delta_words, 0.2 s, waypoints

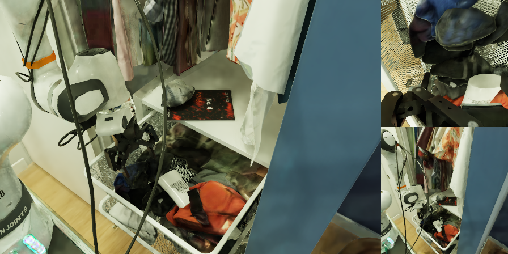R -138 709 559, 23 95 -19, 71 -3 70, 88. Camera 653, 0 70 71, 100 0 0

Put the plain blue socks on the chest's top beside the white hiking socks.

R left 66 down 22 away 37 tipaway 11 cw 2 tipleft 13
